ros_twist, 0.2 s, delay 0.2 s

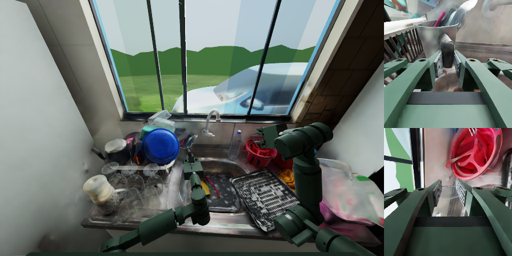R 640 -353 232, 78 -4 -63, -63 -14 -77, 32. L 668 16 69, 93 11 -35, 12 -99 0, 23. Base. Camera 104 0 631, 85 0 -53, 0 -100 0

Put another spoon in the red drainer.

right_twist: {linear: {x: 0.048, y: 0.250, z: -0.062}, angular: {x: -0.08, y: -0.35, z: 0.40}}
right_gripper: {position: 0.034}
left_twist: {linear: {x: 0.000, y: 0.000, z: 0.000}, angular: {x: 0.00, y: 0.00, z: 0.00}}
left_gripper: {position: 0.019}
cmd_vel: {linear: {x: 0.000, y: 0.000}, angular: {z: 0.00}}
